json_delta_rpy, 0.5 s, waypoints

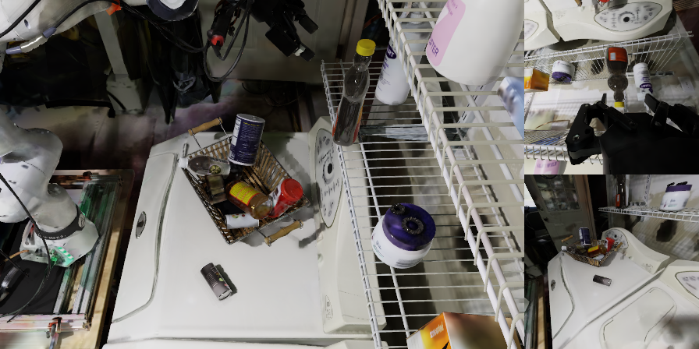R 670 80 542, 76 -13 -64, 17 99 0, 82. Camera 553 -602 1022, 2 60 -80, 100 -2 0

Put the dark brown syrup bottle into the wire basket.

{"arm": {"position": {"x": 79.4, "y": -16.4, "z": -11.4}, "rotation": {"roll": 0.0, "pitch": 0.5, "yaw": 0.0}, "grip": 0.81}}
